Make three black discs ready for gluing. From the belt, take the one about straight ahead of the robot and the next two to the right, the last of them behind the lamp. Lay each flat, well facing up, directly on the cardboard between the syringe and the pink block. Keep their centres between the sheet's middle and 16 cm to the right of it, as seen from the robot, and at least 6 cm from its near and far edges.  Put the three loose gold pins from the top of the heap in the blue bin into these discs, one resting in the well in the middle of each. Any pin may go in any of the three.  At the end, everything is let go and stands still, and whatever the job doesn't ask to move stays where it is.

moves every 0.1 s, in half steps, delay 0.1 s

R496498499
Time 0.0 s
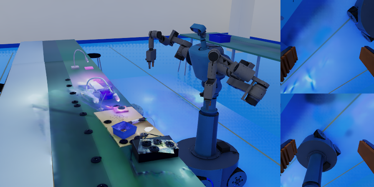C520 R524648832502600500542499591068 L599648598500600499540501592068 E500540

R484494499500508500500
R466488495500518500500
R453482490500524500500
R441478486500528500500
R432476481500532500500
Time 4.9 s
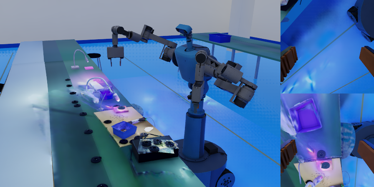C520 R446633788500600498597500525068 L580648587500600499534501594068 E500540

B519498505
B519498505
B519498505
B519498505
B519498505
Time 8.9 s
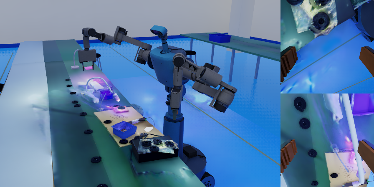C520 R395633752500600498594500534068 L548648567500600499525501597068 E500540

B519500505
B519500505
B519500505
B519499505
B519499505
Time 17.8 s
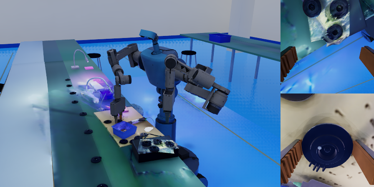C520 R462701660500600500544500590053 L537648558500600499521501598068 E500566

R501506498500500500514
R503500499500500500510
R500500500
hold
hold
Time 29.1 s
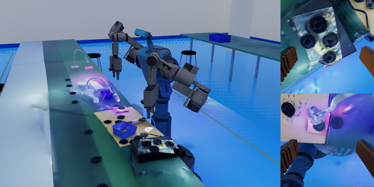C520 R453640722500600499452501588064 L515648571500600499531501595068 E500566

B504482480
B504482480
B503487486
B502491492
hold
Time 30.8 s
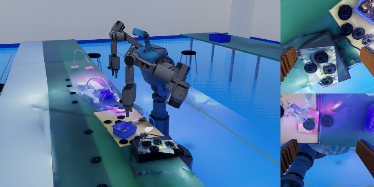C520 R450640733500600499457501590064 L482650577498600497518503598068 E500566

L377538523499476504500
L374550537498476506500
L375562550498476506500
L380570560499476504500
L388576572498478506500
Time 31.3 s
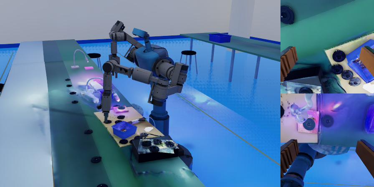C520 R450640733500600499457501590064 L449663585494600495492505600068 E500566

L399582581500480506500
L414582589502482505500
L427580592502482505500
L440576592502484507500
L453568587502488505500
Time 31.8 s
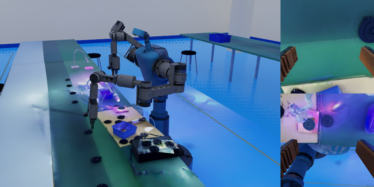C520 R450640733500600499457501590064 L424684608490599494472503596068 E500566

L466558577503490503500
L476546568503490503500
L487532551501494503500
L493518528
L496506509
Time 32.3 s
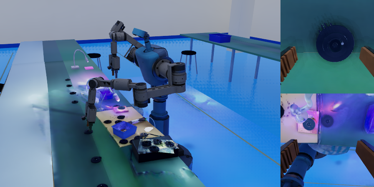C520 R450640733500600499457501590064 L417697625487599495463500593068 E500566

hold
hold
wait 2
L497508503
L491516505
L493520506
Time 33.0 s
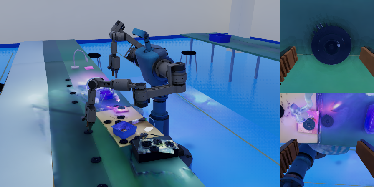C520 R450640733500600499457501590064 L416698625487599494463500593068 E500566

L497520503500498500500
L497518501
L499518502
L502510501500500500479
L500502500500500500479
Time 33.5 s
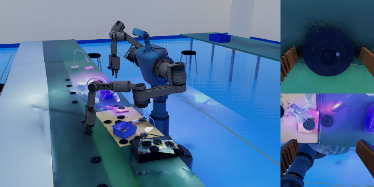C520 R450640733500600499457501590064 L415703626487599494462500593061 E500566

L499500502500500500493
L500500500500500500494
L500500500500500500494
L500484500500500500504
L500468500
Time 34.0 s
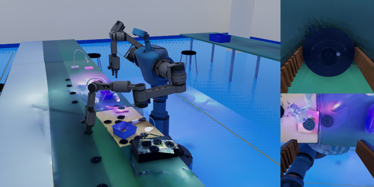C520 R450640733500600499457501590064 L415703626487599494462500593053 E500566

L507450505
L515436510
L518438514
L519442512
L514458508
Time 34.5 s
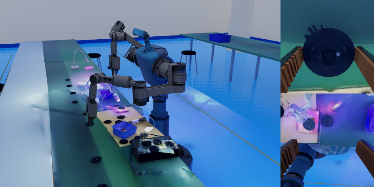C520 R450640733500600499457501590064 L419689629487599494462500593053 E500566

L509472504
L504486501
hold
hold
hold
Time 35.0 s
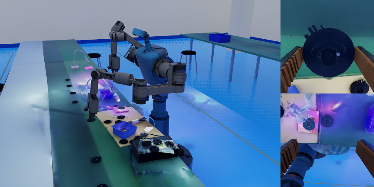C520 R450640733500600499457501590064 L420684630487599494463500593053 E500566

L503502503
L513508511498506499500
L523514524499510497500
L534520535497512497500
L545526545497516497500
L557528552497520497500
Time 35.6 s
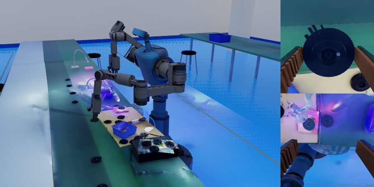C520 R450640733500600499457501590064 L426687636488599494470502595053 E500566

L566528556497522497500
L575526560497524497500
L582524558498526499500
L587520558500526500500
L590514555502524501500
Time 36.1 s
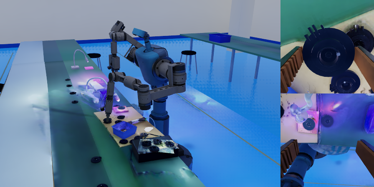C520 R450640733500600499457501590064 L446694652488599494492505600053 E500566

L591510553502524501500
L591506548504524501500
L583502541506520502500
L573498533504516501500
L561496526504514501500
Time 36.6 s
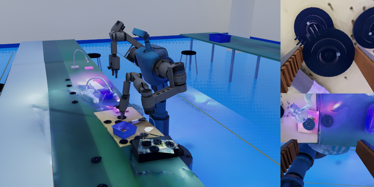C520 R450640733500600499457501590064 L468696664486599500512502599053 E500566

L545498517504510501500
L526498510
L507498503
hold
hold
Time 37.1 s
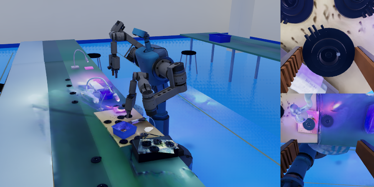C520 R450640733500600499457501590064 L479695668486599503519500598053 E500566

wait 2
L500510500
L500520500
L500522500500502500500
L500520500
L500518500
L500518500
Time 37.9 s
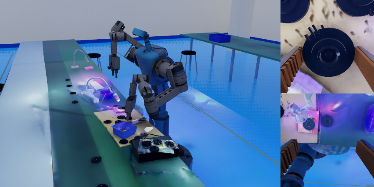C520 R450640733500600499457501590064 L479700668486599503520500598053 E500566

L500514500
L500512500
L500506500500500500514
L500500500500500500510
hold
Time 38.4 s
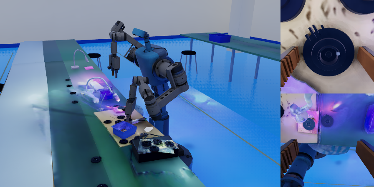C520 R450640733500600499457501590064 L479703668486599503520500598063 E500566

hold
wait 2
L500484500
L498468499
L497456490499500502460
L500448485500500500460
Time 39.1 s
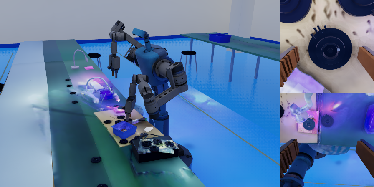C520 R450640733500600499457501590064 L478699668486599502520500598064 E500566

L499460487500500500475
L500472489500500500485
L500486494500500500495
hold
hold
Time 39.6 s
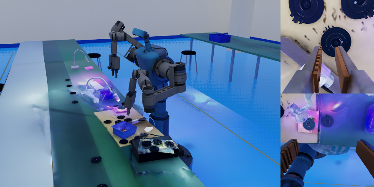C520 R450640733500600499457501590064 L478690665485599502520501598014 E500566

hold
L497500486501492498500
L491500447500470496500
L489498403499442491500
L491494374501422487500
L500488363503412488500
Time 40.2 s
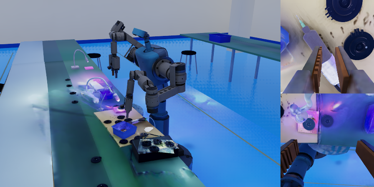C520 R450640733500600499457501590064 L477690651491600499488500599013 E500566

L510482369504410489500
L516480388506418490500
L518482415505436493500
L513490451503462497500
L505496483503486499500
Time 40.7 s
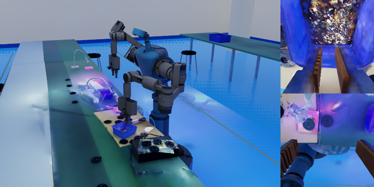C520 R450640733500600499457501590064 L480686622500600500425500566013 E500566

L501498496
hold
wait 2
L496528500
L491578501
L495588502
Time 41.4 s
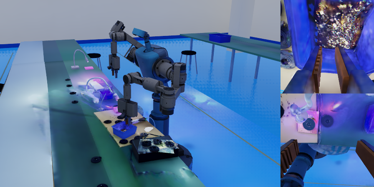C520 R450640733500600499457501590064 L480690621501600500423500563013 E500566

L501544503
L502508501
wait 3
L500502500
L498504499
L498504499
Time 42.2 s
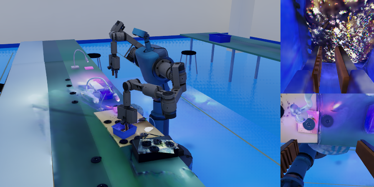C520 R450640733500600499457501590064 L480699621501600501423500563013 E500566

L498504499
L497504501
L497504501
L500506500
L500506500
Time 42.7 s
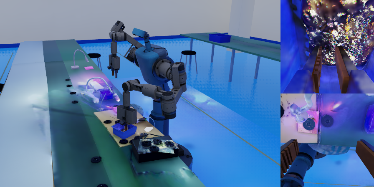C520 R450640733500600499457501590064 L479699621501600500423500563013 E500566

hold
L500504500
L501506498
L500504500
L500504500
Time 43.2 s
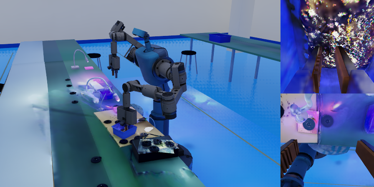C520 R450640733500600499457501590064 L479701621501600501423500563013 E500566

hold
L500504500
L500504500
L500504500
L500500500
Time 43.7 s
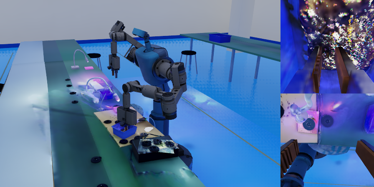C520 R450640733500600499457501590064 L479701621501600500423500563013 E500566

L500500500
hold
L500498500
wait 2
L502498501500500500492
L502498501500500500492
L500492500
L500486500
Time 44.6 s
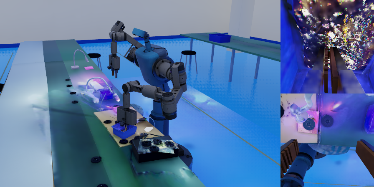C520 R450640733500600499457501590064 L479701621501600501423500563002 E500566

L500474500
L499462502
L499446514
L501434526
L501436526
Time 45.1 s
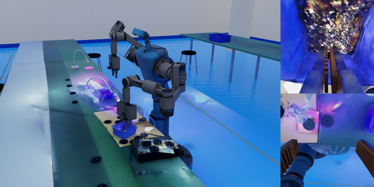C520 R450640733500600499457501590064 L479691623501600501422500563002 E500566

L499440523
L499456519
L499472513
L500486504
hold
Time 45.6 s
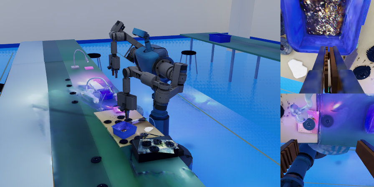C520 R450640733500600499457501590064 L479679628501600501423500564002 E500566

hold
hold
L499506508498506499500
L493522529496524499500
L487540560497544497500
L488552590497558497500
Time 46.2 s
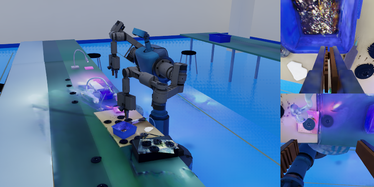C520 R450640733500600499457501590064 L478682632502600499432502573002 E500566

L494558614499566497500
L504556626503568499500
L512546627504562501500
L515534609504550501500
L512518567504530500500
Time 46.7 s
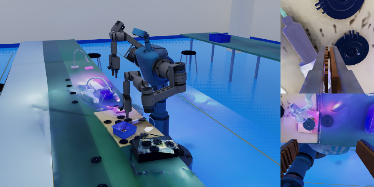C520 R450640733500600499457501590064 L478696662501600498484502599002 E500566

L507506526503510499500
L500500504
hold
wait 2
L497506501
L497512503
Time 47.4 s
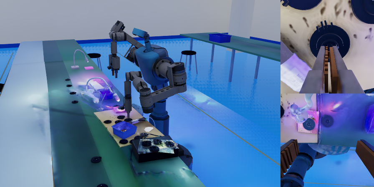C520 R450640733500600499457501590064 L479697668501600500493500600002 E500566

L499514502
L500514500
L500508500
hold
L500500500500500500511
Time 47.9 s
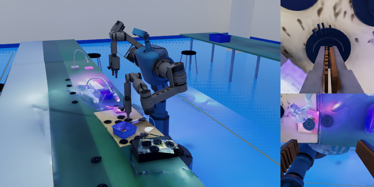C520 R450640733500600499457501590064 L478700668501600500493500600002 E500566

L500500500500500500511
hold
hold
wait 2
L500484500
L500468500
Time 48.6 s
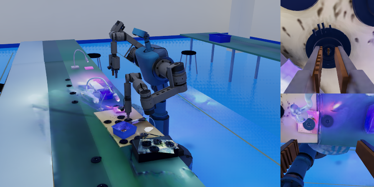C520 R450640733500600499457501590064 L478700668501600500493500600013 E500566

L498456493
L500448485
L498460484
L498472488
L500486496
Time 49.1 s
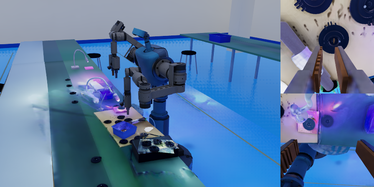C520 R450640733500600499457501590064 L478689666501600500493500600013 E500566

hold
hold
hold
L495500490
L486498458
L476496418500496500500
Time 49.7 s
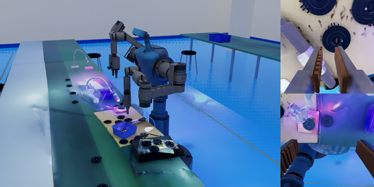C520 R450640733500600499457501590064 L477688663501600500493500600013 E500566

L475496387499492502500
L483496369499492502500
L490494361500492500500
L501494365501492498500
L512494382500492500500
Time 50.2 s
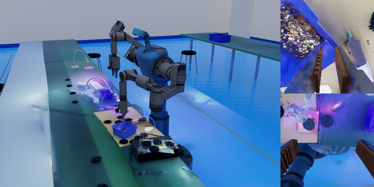C520 R450640733500600499457501590064 L473686631501600500489500599013 E500566

L516496410500492500500
L512498447
L505500481
hold
hold
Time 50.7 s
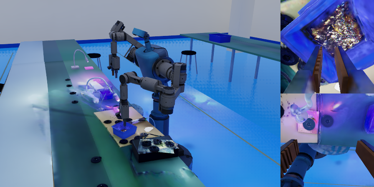C520 R450640733500600499457501590064 L476686615501600500485500599013 E500566

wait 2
L501528498
L503578497
L509586499
L506542500
L503510499
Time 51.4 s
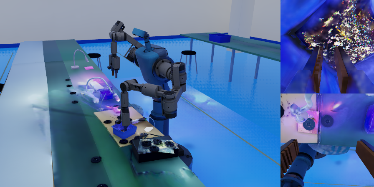C520 R450640733500600499457501590064 L477698615501600500485500599013 E500566

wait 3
L499502502
L497502501
L498504499
L498506499
L497504501
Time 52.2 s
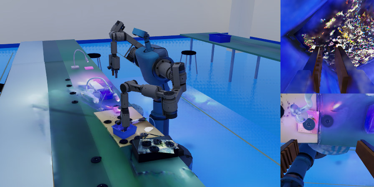C520 R450640733500600499457501590064 L477699614501600500485500599013 E500566

L499504502
L500504500
L500504500
L500504500
L500504500
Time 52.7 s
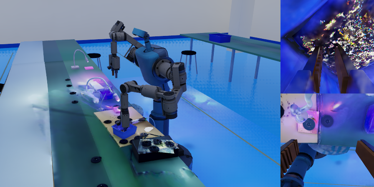C520 R450640733500600499457501590064 L477700614501600500485500599013 E500566

L500506500
L500506500
L499504502
L499504502
L500504500
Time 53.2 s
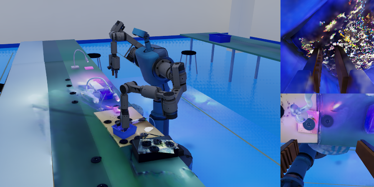C520 R450640733500600499457501590064 L476701614501600500485500599013 E500566

L500504500
L500500500
hold
hold
L500498500
L502496501
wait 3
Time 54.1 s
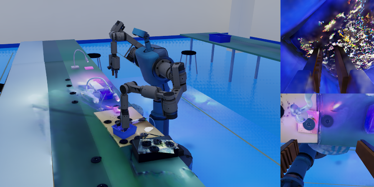C520 R450640733500600499457501590064 L477701614501600500485500599013 E500566

L500500500500500500492
L500500500500500500492
hold
hold
hold
